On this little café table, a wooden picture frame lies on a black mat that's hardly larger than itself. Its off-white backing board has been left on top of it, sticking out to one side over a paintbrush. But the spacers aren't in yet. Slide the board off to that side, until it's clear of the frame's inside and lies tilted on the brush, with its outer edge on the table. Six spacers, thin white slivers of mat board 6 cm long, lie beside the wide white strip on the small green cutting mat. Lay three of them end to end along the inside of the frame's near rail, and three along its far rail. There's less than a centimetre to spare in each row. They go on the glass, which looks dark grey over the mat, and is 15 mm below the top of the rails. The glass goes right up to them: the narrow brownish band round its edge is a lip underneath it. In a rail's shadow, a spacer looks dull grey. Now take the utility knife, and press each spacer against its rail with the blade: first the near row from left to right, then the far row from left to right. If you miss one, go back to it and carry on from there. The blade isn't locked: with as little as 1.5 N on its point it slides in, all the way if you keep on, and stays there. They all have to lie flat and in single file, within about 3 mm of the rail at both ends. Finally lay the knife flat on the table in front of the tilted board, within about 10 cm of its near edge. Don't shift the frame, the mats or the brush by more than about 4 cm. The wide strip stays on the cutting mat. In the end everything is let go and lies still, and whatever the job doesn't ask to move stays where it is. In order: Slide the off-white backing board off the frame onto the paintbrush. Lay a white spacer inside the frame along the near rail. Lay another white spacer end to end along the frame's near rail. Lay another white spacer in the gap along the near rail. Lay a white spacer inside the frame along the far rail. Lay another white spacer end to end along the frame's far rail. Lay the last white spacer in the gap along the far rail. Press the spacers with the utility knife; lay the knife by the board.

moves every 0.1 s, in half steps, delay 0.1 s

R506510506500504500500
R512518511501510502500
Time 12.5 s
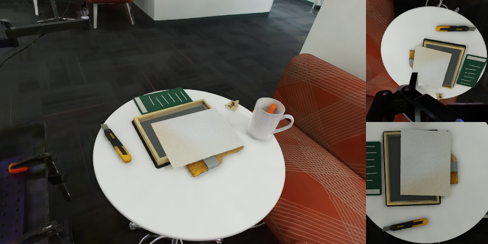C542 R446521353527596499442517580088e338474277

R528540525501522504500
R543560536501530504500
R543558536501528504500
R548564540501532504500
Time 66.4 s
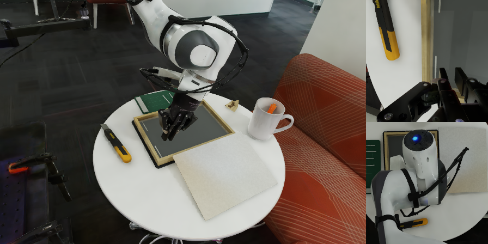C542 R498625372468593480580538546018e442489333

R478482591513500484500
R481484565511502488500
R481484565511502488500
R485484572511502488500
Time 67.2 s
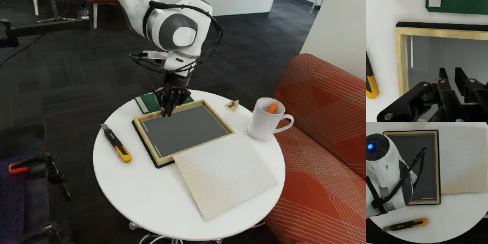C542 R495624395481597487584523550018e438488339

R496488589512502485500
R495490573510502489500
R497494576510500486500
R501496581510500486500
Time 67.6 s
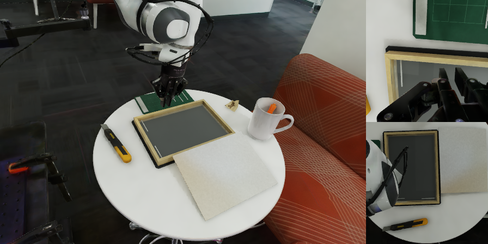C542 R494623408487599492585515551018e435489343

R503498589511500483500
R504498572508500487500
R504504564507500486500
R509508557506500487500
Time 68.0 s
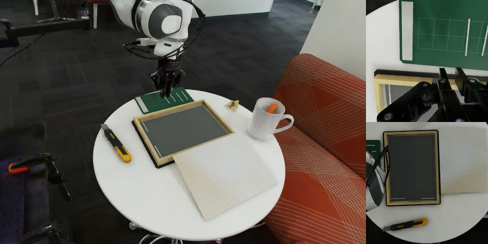C542 R493623419493600496585508552018e434491347

R511510550506500487500
R511508546507500488500
R511506538505500489500
R510502527504500492500
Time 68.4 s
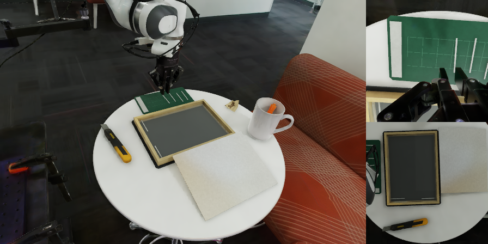C542 R492625427497600499585503552018e433493350

R511506517503502493500
R513508508
R512512504
R509514503
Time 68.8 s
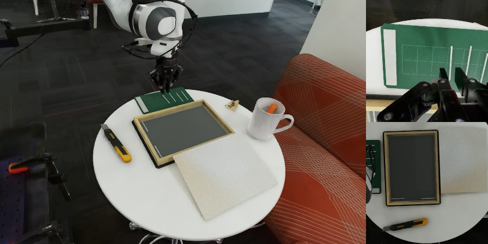C542 R493627430498600500585501552018e433495352

R509514503
R508512504
R509504503
R508498502
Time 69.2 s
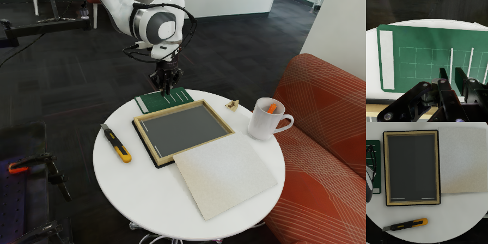C542 R493630430499600500585501552018e434497353

R508494502
R508492502
R507492500
R504494499
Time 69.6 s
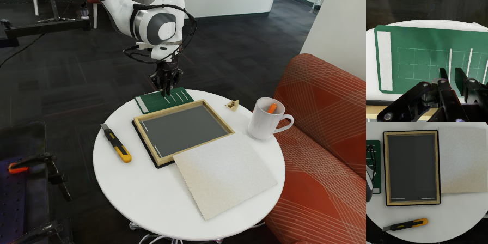C542 R493630430499600500585501552018e434498353

R503496498
R501496497
R498496497
R498496497
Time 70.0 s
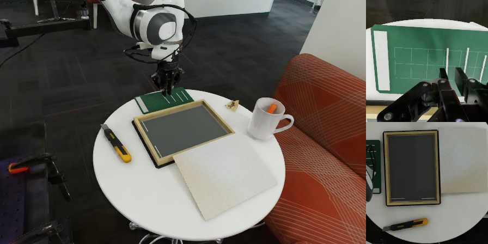C542 R494630431501600501586499552018e434498353

R498496497
R498496497
R498496497
R498496497
R498496497
R498496497
R497498495
R497498495
R497500495
hold
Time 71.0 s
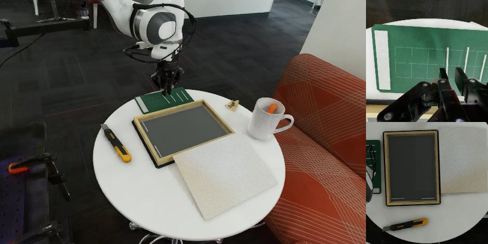C542 R494629430501600500586499552018e434497353

hold
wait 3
R501508502
R501516502
R502522503
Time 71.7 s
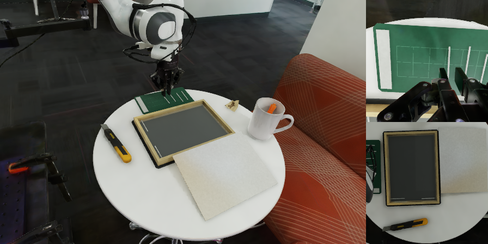C542 R494629430500600500586499552018e434497352

R503526505
R504524507
R504526507
R505528508
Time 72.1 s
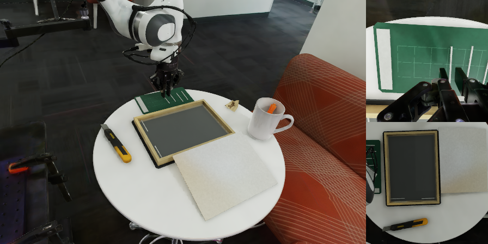C542 R493631429500600500586500552018e434497353

R505528508
R505528511
R505526511
R505524511
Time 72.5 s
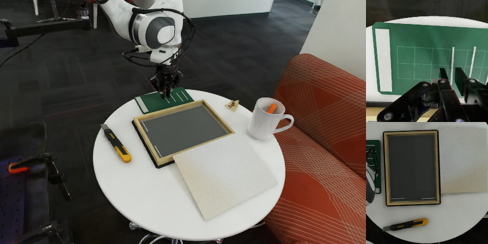C542 R493632429500600500586500552018e434498353

R508522512
R508522512
R508520512
R508522512
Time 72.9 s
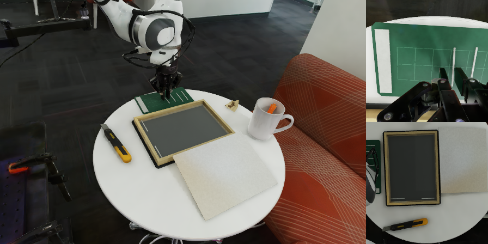C542 R493633429500600500586500552018e434498353

R508520512
R508518512
R508518512
R508516512
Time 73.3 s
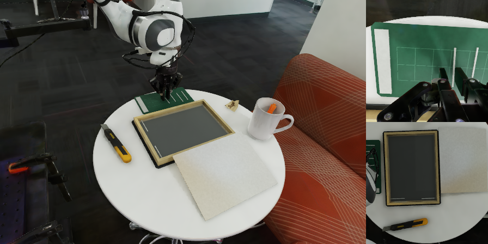C542 R493634429500600500586500552018e435499353

R508516512
R508512512
R507506510
R504502507
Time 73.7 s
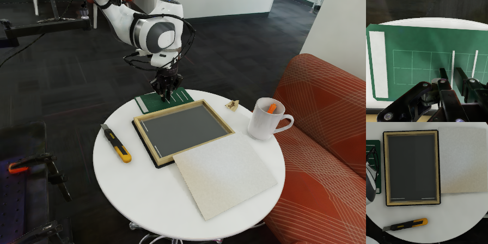C542 R494635430501600501586499552018e435501354

hold
hold
R497502495
R497502495
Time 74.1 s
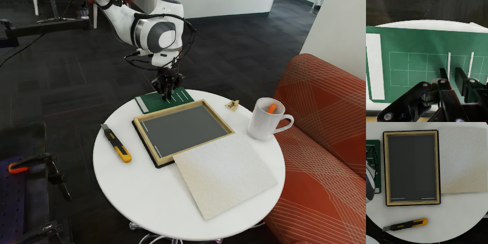C542 R495635431501600501586499552018e435501354

R497502495
R497502495
R497502495
R497502495
R497502495
R497502495
R497502495
R497502495
R497502495
R497502495498500501482
R497502495498500501482
R498502497500500500485
R502502499500500500495
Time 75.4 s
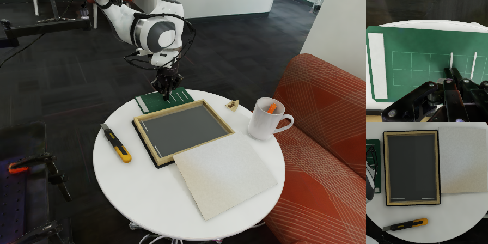C542 R494636430500600500586500552001e435501354

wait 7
R502488499
R502476499
R502452499498500504499
R502428499496500508499
R499418472493502514499
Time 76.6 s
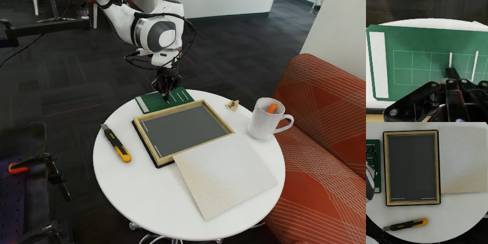C542 R494635430500600499586501552001e435501354

R495414448492502520499
R491422439494502523499
R488440427495500525499
R481456419496500527499
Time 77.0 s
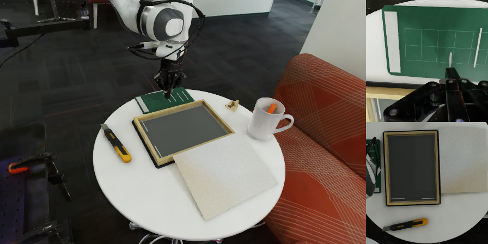C542 R495628422493599491587511549001e435498351

R474466414498498526499
R473470437502498521499
R470468436502498521499
R468466433500498522499
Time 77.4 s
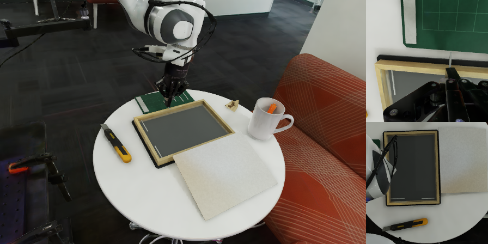C542 R496627409483598486586521547001e438496347

R467464421499500524499
R473464441502500521499
R475464437502500521499
R474464431502498521499
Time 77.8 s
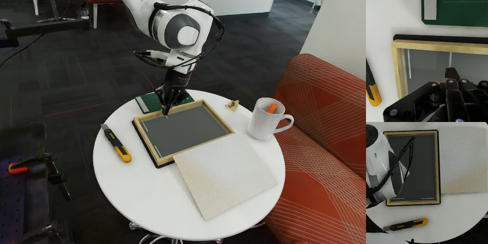C542 R494627396474595481584532544001e440494343

R473466422500498522499
R477466439502500518499
R476472446504500517499
R475476454505500516499
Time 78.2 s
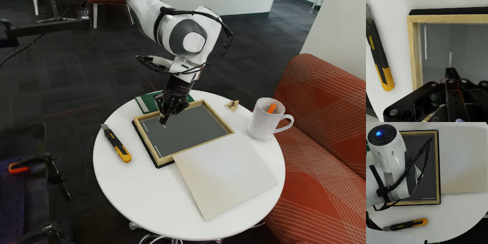C542 R493627384466591477581540542001e441493340

R473478458504498514499
R474478464504498514499
R476478470505498511499
R480474484507500510499
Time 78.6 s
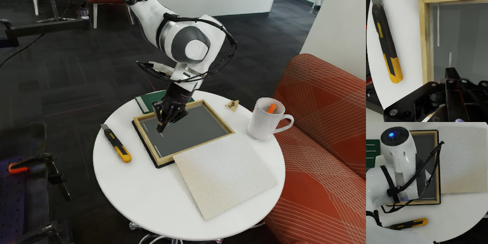C542 R491628377462589475579546541001e442493339

R481478493509500506499
R480482499511498505499
R479486502511498505499
R481490503509498503499
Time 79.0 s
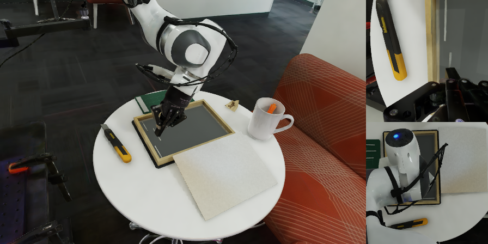C542 R489629375460588474578548540001e442493338

R484492505511498502499
R487492506513500501499
R492490510513500501499
R493486512513500501499
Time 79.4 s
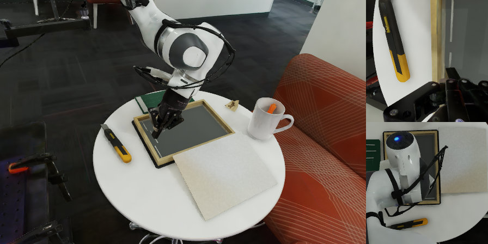C542 R488631373459587473578549540001e442493338

R495484515513498501499
R497484517513498501499
R497484517512498500499
R497484517512500500499
R496482512512500500499
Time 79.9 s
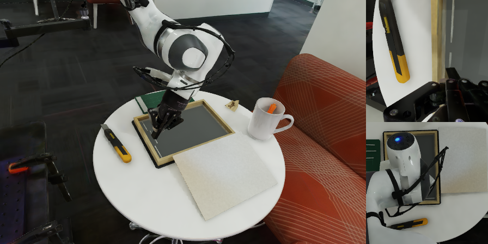C542 R488631374459588474578548541001e442493338

R494484506507500500499
R496486501
R496492501
hold
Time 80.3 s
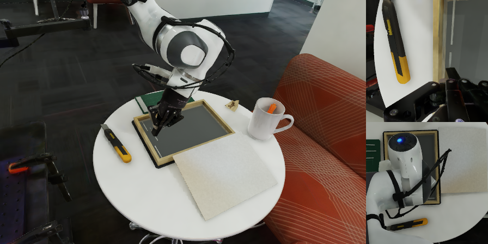C542 R487628375459589478578547542001e441491337

R499504503
R501504502
R501504502
R503504501
R503504501
R503504501
R503504501
R501504502
R501504502
R501504502
R501504502
R503504501
R504502502
R504502502
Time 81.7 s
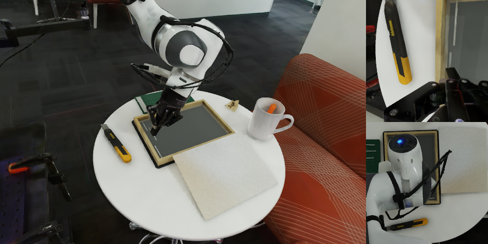C542 R487628375459588478578547543001e441490337

R504500502
R504500502
R504500502
hold
hold
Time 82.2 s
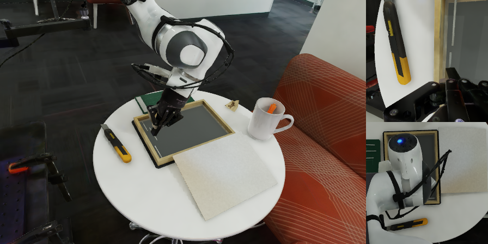C542 R487629375459589478578546543001e441491337

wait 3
R496504498
R496510498
R493514497
R494516499
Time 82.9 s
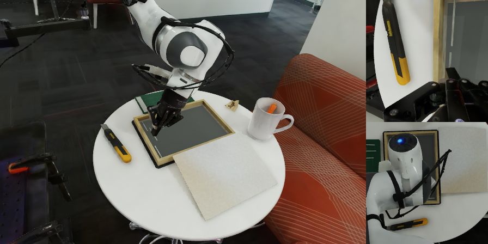C542 R487629375459588478577547542001e442491337

R496514498
R497514499
R497510499
R498508501
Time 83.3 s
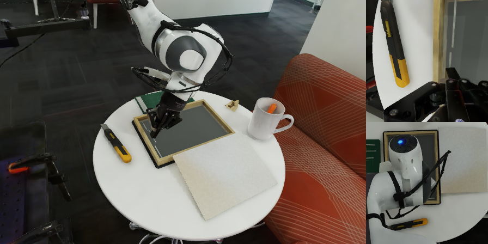C542 R486631375458588478577547542001e442492337

R497506499
R497506499
R497506499
R497506499
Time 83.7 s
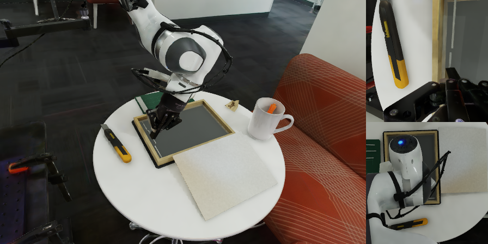C542 R486632375458588478577547542001e443492337

R497506499
R496506498
R496504498
R496502498
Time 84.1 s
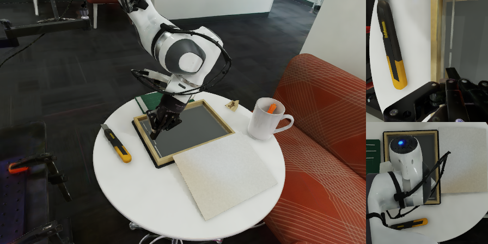C542 R486633375459588478577547542001e443493337

R496500498
R496500498
R496500498
R496500498
R496500498
R496500498
R496500498499500498514
R496500498
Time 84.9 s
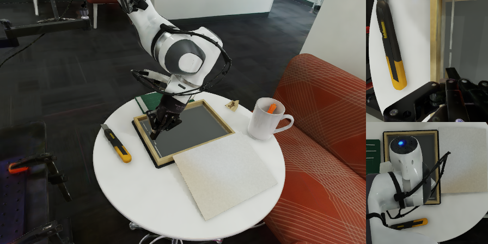C542 R486633375459588478578547542003e443493337

R496500498
R503504501502500499492
R501506497500500500489
R501506497500500500492
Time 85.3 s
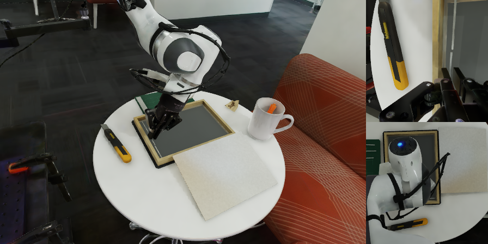C542 R486633375459589478578546542004e442492337

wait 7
R508490502
R512480504
R515462505501500497496
R517446508502500496514
R522434533507500488515
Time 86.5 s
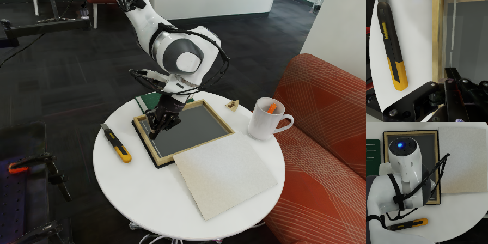C542 R486632375460589479578545542003e441491337

R526430557508500483515
R517440556509500485506
R513456568509500485500
R513472575509500485500
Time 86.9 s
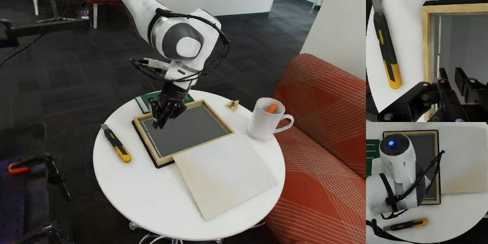C542 R490626382467593482581538544018e439488338

R516482583509500485500
R519484591509500485500
R525484596509502485500
R529488598509502485500
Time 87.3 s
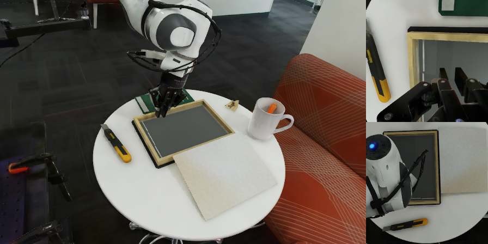C542 R491624394475596486584528546018e436488341

R534492600509502485500
R534498600510500482500
R536500598508500483500
R536500598508500483500
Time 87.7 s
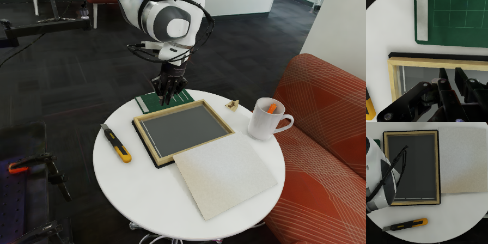C542 R493623411485599493587516547018e435490345

R539500599508500483500
R541500595507500481500
R537500567503500486500
R536506558502500489500
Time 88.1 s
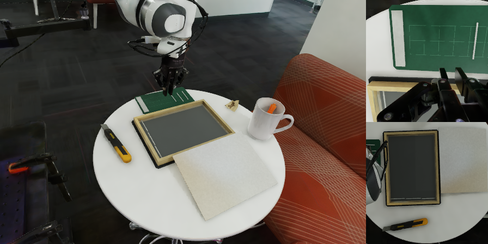C542 R495623423492600498588508548018e434493349

R535510549502500489500
R535512546502500489500
R532512541502500489500
R529510536501500490500
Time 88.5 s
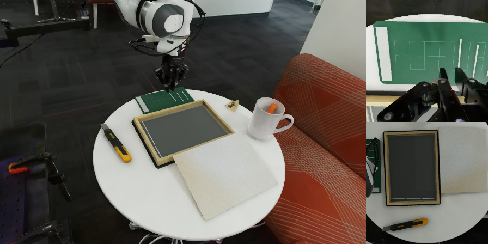C542 R497625430496600500588503548018e434497352

R526506526500500493500
R525506517498500494500
R525510510
R523512506
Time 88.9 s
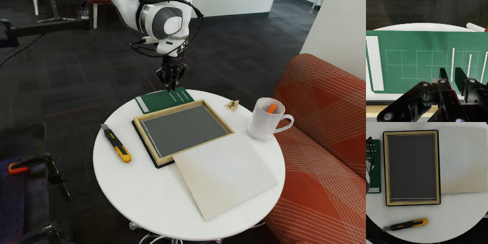C542 R498627434499600502588500548018e434500354

R522514505
R520516506
R520510506
R520504506
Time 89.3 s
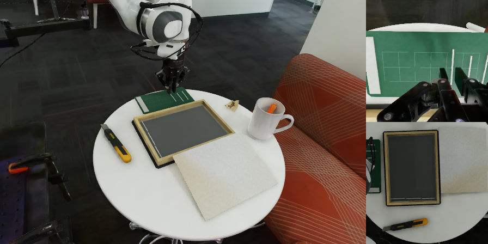C542 R498630434499600502588500548018e435502355

R519498504
R519496504
R518494502
R516496502
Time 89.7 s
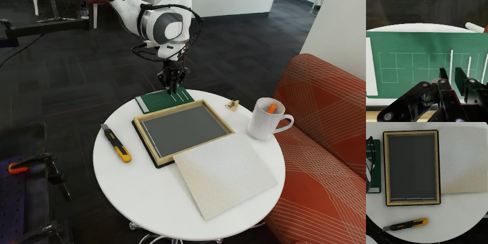C542 R500630435500600502588499548018e435503355

R509498499
hold
R498500497
R496500498
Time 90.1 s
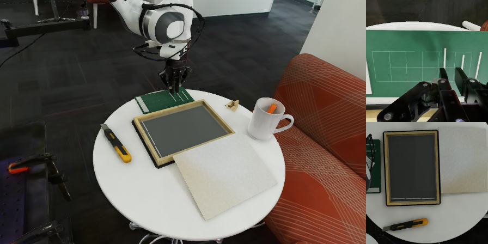C542 R501630435501600501588498548018e435503356

R496498498
hold
hold
hold
